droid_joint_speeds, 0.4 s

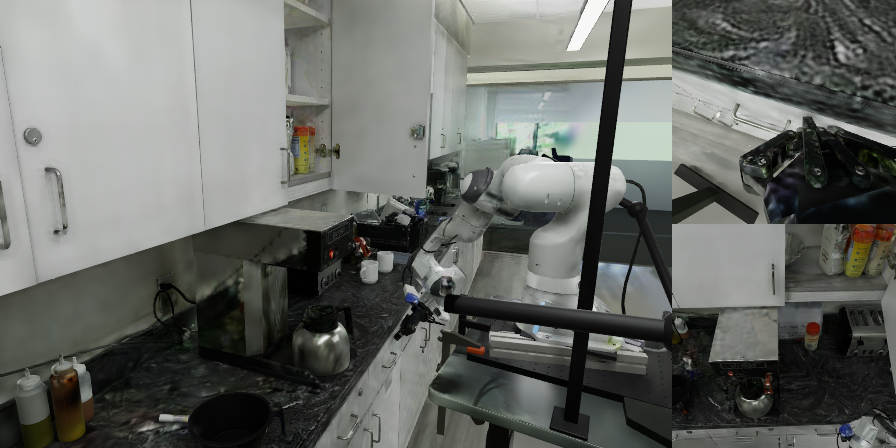R joints -59 89 22 -76 54 158 42, 526 -335 -76, 56 31 -76, 45 -89 -3, 0. Camera -89 1089 699, 52 -83 -22, -85 -53 0

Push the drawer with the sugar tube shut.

[0.04, -0.01, -0.05, 0.02, 0.10, -0.03, -0.04, 1.00]
